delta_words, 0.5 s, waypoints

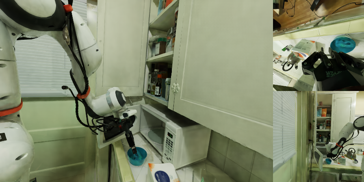R 15 380 537, 42 87 -27, -4 31 95, 30. Camera 503, 1 13 99, 100 -7 0

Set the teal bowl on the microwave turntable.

R left 32 down 33 away 81 tipaway 5 ccw 32 tipright 19 close 1
